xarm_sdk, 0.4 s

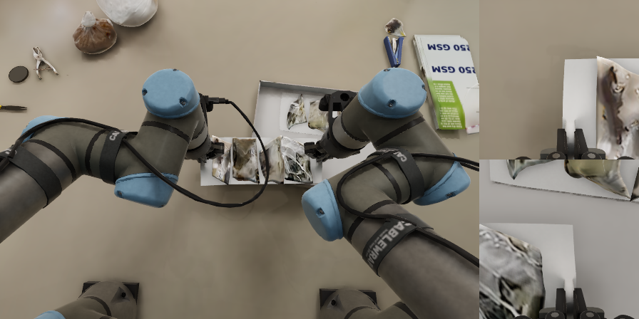R 402 -234 89, 0 1 -100, 4 -100 0, 9. L 390 81 88, 0 0 -100, 4 -100 0, 9. Camera 216 -28 695, 28 2 -96, 3 -100 -1
right.set_servo_cartesian([401.6, -234.0, 89.2, -179.7, -0.1, 2.3])
right.set_gripper_position(87)
left.set_servo_cartesian([390.2, 81.4, 88.5, 179.9, 0.2, 2.6])
left.set_gripper_position(88)

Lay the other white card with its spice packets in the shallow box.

right.set_servo_cartesian([401.2, -262.4, 89.2, -180.0, -0.1, 1.0])
right.set_gripper_position(0)
left.set_servo_cartesian([396.0, 54.6, 88.6, 179.9, 0.2, 1.5])
left.set_gripper_position(0)
